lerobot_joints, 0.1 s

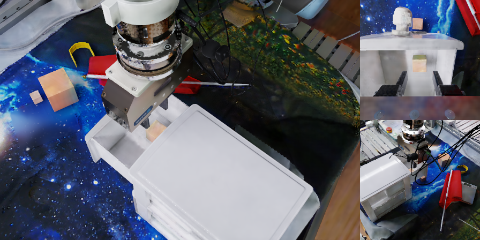R joints -3 -86 90 -93 -87 90, 525 105 189, -1 5 -100, -100 5 1, 40. Camera 775 327 754, -41 -28 -87, -61 79 4
{"j1.pos": -2.5, "j2.pos": -85.6, "j3.pos": 89.9, "j4.pos": -93.4, "j5.pos": -87.2, "j6.pos": 90.3, "grip.pos": 37}

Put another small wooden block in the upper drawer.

{"j1.pos": -5.2, "j2.pos": -86.8, "j3.pos": 87.8, "j4.pos": -90.3, "j5.pos": -84.1, "j6.pos": 88.1, "grip.pos": 50}
